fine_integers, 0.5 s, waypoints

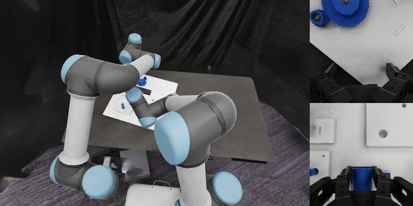R 451 120 33, 33 -9 -94, -26 -97 0, 36. L 733 213 14, -6 11 -99, -49 86 13, 85. Camera -87 49 963, 52 0 -85, 4 -100 3
45092,11996,3349,30182,-4006,5326,3615,73326,21260,1361,7986,-30020,-1957,8462

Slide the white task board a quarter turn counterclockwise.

45149,12032,3976,30173,-3996,5338,3,73314,21186,1513,7989,-30029,-1936,8500
